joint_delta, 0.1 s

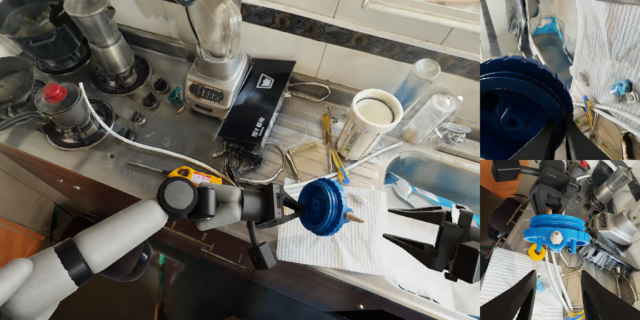R joints -50 60 -56 -110 24 -25 -41, 427 -13 246, 7 93 -36, 81 16 56, 40. L joints -14 80 -22 -124 -41 -37 -4, 426 131 162, 38 -81 -44, -9 44 -89, 8. Camera 217 170 706, 44 18 -88, 37 -93 -1

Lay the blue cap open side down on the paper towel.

R539472520533565479439501 L492462490535536443491492
